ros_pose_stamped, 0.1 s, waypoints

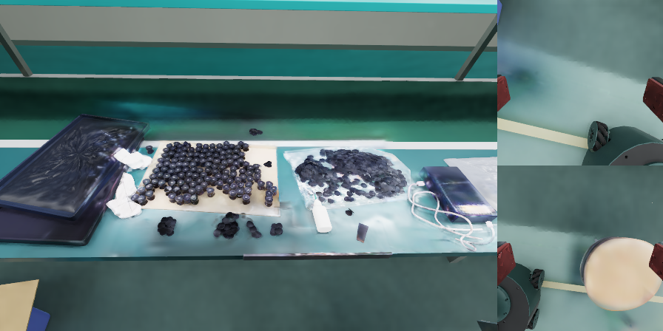R 511 -444 133, 30 3 -95, 16 -99 2, 86. L 326 425 -103, 47 1 -88, 26 -96 13, 86. Base. Head 0 46. Camera 428 1 583, 70 -2 -72, -1 -100 2
right_pose: {position: {x: 0.5109, y: -0.4441, z: 0.1335}, orientation: {x: -0.985, y: -0.083, z: -0.153, w: 0.002}}
right_gripper: {position: 0.0860}
left_pose: {position: {x: 0.3259, y: 0.4250, z: -0.1032}, orientation: {x: 0.959, y: 0.145, z: 0.242, w: 0.029}}
left_gripper: {position: 0.0860}
base: {forward: 0.0000, left: 0.0000, turn_left: 0.000}
head: {pan: 0.000, tilt: 0.804}

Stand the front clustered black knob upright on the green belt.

right_pose: {position: {x: 0.5130, y: -0.4270, z: 0.1376}, orientation: {x: -0.984, y: -0.093, z: -0.150, w: 0.010}}
left_pose: {position: {x: 0.3256, y: 0.4244, z: -0.1033}, orientation: {x: 0.959, y: 0.146, z: 0.242, w: 0.029}}
